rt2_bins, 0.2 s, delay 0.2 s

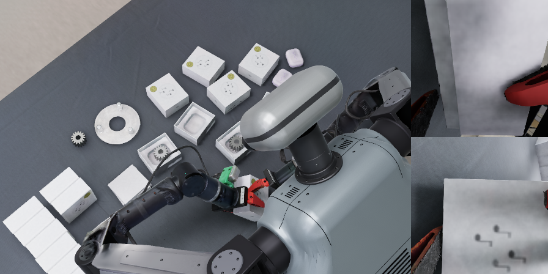R 155 1 62, 18 80 -57, 45 46 77, 88. L 154 44 76, -48 -45 -76, -53 -53 65, 91. Camera -81 399 1390, 32 -28 -90, -66 -75 0

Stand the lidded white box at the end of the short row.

0 129 128 129 127 128 128 126 128 128 128 127 129 127 117
